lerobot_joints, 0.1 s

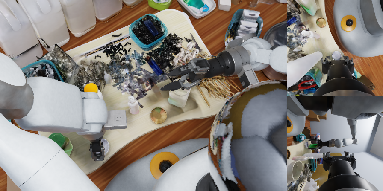R joints -35 28 -40 91 -68 45 61, 343 -66 255, 3 98 21, -1 -21 98, 75. L joints 132 72 -51 -115 -60 23 11, 326 154 30, 1 0 -100, -94 34 -1, 76. Camera -34 177 1230, 35 -16 -92, -43 -90 0
{"right_j1.pos": -34.6, "right_j2.pos": 27.8, "right_j3.pos": -40.1, "right_j4.pos": 91.4, "right_j5.pos": -68.1, "right_j6.pos": 44.7, "right_j7.pos": 61.1, "right_grip.pos": 73, "left_j1.pos": 131.8, "left_j2.pos": 72.4, "left_j3.pos": -50.9, "left_j4.pos": -115.4, "left_j5.pos": -60.5, "left_j6.pos": 23.2, "left_j7.pos": 10.7, "left_grip.pos": 74}

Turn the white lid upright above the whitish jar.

{"right_j1.pos": -30.4, "right_j2.pos": 27.2, "right_j3.pos": -45.7, "right_j4.pos": 91.4, "right_j5.pos": -66.9, "right_j6.pos": 42.9, "right_j7.pos": 62.1, "right_grip.pos": 74, "left_j1.pos": 133.7, "left_j2.pos": 72.9, "left_j3.pos": -50.8, "left_j4.pos": -114.2, "left_j5.pos": -60.3, "left_j6.pos": 23.2, "left_j7.pos": 10.1, "left_grip.pos": 75}
